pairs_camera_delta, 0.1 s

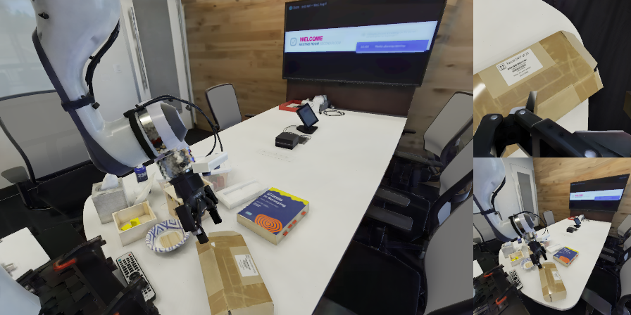R -58 185 566, 45 89 7, -26 21 -94, 88. Camera 626, -3 -90 -44

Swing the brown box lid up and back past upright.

position x=-47 y=+54 z=+21 rotation rx=-4.9 ry=-20.3 rz=+1.1
